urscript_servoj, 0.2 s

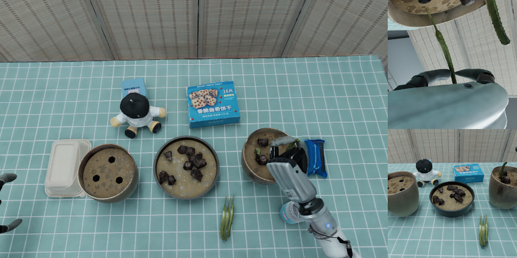R joints 11 -99 37 -66 -133 74 -70, 446 -268 234, 90 -41 -14, 44 84 32, 4, tips 2 109 111, -8 119 139, -13 84 77, -31 89 70, -47 89 61. L joints -7 -65 -4 -90 87 83 7, 334 414 173, 46 -36 -81, 88 4 48, 96, tips -1 70 144, 10 156 152, 17 85 87, 30 82 75, 47 84 65. Camera 220 -23 861, 39 0 -92, -3 -100 -1
servoj([0.1950, -1.7336, 0.6401, -1.1583, -2.3196, 1.2851, -1.2136]) # right
rq_move(245) # right
set_thumb([0.002, 0.109, 0.111]) # right
set_index([-0.008, 0.119, 0.139]) # right
set_middle([-0.013, 0.084, 0.077]) # right
set_ring([-0.031, 0.089, 0.070]) # right
set_little([-0.047, 0.089, 0.061]) # right
servoj([-0.1140, -1.1381, -0.0656, -1.5752, 1.5216, 1.4418, 0.1199]) # left
rq_move(0) # left
set_thumb([-0.001, 0.070, 0.144]) # left
set_index([0.010, 0.156, 0.152]) # left
set_middle([0.017, 0.085, 0.087]) # left
set_ring([0.030, 0.082, 0.075]) # left
set_little([0.047, 0.084, 0.065]) # left

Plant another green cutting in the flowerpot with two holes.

servoj([0.1977, -1.7361, 0.6393, -1.1583, -2.3204, 1.2862, -1.2127]) # right
rq_move(255) # right
set_thumb([0.002, 0.109, 0.112]) # right
rq_move(2) # left
